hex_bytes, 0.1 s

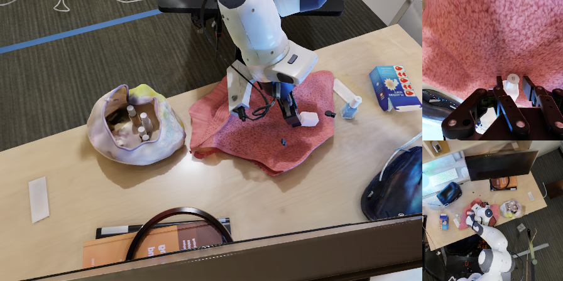R 205 572 359, 47 87 -15, 0 17 99, 36. Camera 607, 1 89 45, 100 -1 0

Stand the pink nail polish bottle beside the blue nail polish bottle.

8067FE7FC800800800961
